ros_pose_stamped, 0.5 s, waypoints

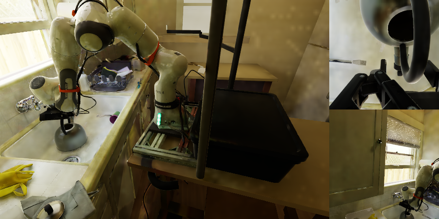R 610 108 32, 29 -45 -85, 87 49 3, 55. Camera -247 763 600, 27 -82 -51, -95 -31 0
pose: {position: {x: 0.6095, y: 0.1082, z: 0.0319}, orientation: {x: 0.489, y: 0.828, z: -0.125, w: 0.246}}
gripper: {position: 0.0551}

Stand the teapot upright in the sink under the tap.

pose: {position: {x: 0.6045, y: 0.1360, z: 0.0813}, orientation: {x: 0.484, y: 0.830, z: -0.114, w: 0.252}}
